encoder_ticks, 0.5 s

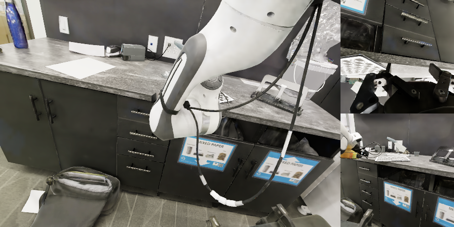R joints 47 33 -20 -133 24 212 3, 631 213 29, 76 5 -64, -7 100 -1, 88. Camera 32 367 358, 82 -24 -52, -18 -97 18
2582,2421,1819,529,2320,4465,2087,88

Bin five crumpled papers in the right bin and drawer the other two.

done
